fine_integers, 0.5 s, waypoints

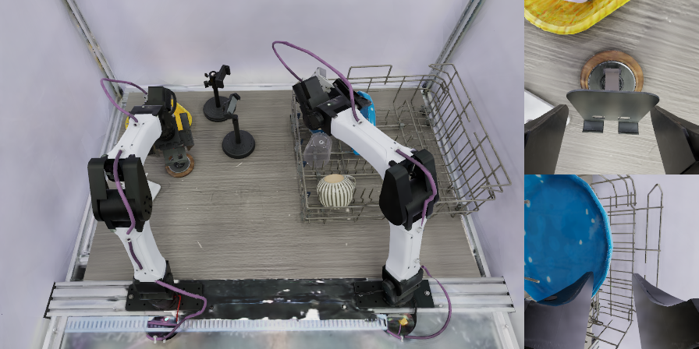R 454 -235 240, 66 -68 -33, 3 -42 91, 40. L 424 318 93, 40 12 -91, 25 -97 -2, 86. Camera -173 32 968, 50 1 -87, -1 -100 -1
45423,-23533,23979,19138,4880,6963,4017,42365,31762,9274,-29744,-3749,-6560,8647

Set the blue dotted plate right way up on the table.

45423,-23533,23978,19137,4885,6956,3953,41639,31475,8664,-29825,-3610,-6116,8700
